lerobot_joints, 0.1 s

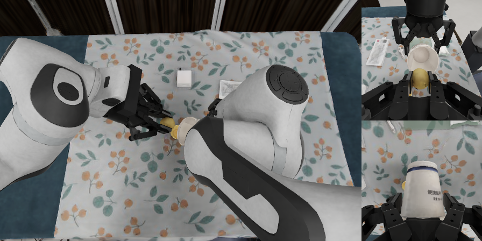R joints 21 -15 8 -155 27 147 49, 366 -28 181, 4 27 -96, -100 -2 -5, 66. L joints -20 -24 14 -156 -51 126 71, 368 78 251, 1 -70 -71, -100 -2 1, 24. Camera 149 19 837, 36 3 -93, 10 -100 0
{"right_j1.pos": 20.7, "right_j2.pos": -15.0, "right_j3.pos": 7.6, "right_j4.pos": -155.5, "right_j5.pos": 27.2, "right_j6.pos": 147.2, "right_j7.pos": 49.4, "right_grip.pos": 78, "left_j1.pos": -20.1, "left_j2.pos": -24.2, "left_j3.pos": 14.2, "left_j4.pos": -156.2, "left_j5.pos": -50.7, "left_j6.pos": 126.4, "left_j7.pos": 70.6, "left_grip.pos": 28}

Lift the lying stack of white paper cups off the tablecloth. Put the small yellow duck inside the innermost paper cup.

{"right_j1.pos": 21.1, "right_j2.pos": -12.3, "right_j3.pos": 7.4, "right_j4.pos": -153.2, "right_j5.pos": 28.3, "right_j6.pos": 145.2, "right_j7.pos": 50.2, "right_grip.pos": 78, "left_j1.pos": -20.2, "left_j2.pos": -24.4, "left_j3.pos": 15.2, "left_j4.pos": -156.2, "left_j5.pos": -51.5, "left_j6.pos": 125.5, "left_j7.pos": 72.4, "left_grip.pos": 0}
